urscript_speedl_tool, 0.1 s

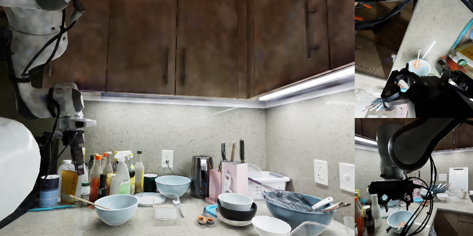R -375 162 736, 16 98 10, -56 0 83, 88. Camera 379, 0 -8 100, 100 -2 0

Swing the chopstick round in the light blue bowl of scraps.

speedl(in_tool([0.000, 0.000, 0.000, 0.00, 0.00, 0.00]), a=5)
rq_move(1)
